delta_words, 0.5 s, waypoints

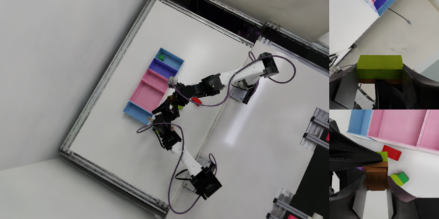R 54 1127 183, -76 65 -4, 24 35 91, 31. L 37 1146 173, 3 50 86, -61 -68 41, 63. Camera 1336, 0 99 12, 100 0 0

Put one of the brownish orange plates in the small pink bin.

R up 1 near 1 tipaway 0 close 11 L right 0 tipaway 0 open 15
